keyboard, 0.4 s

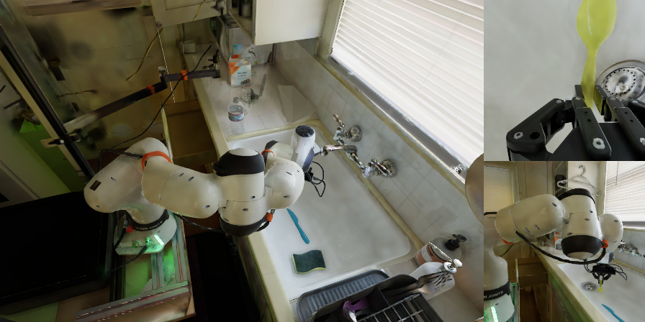R 256 942 769, 7 98 18, -93 0 37, 17. Camera 1008, 0 74 67, 100 0 0

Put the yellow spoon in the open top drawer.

> x17
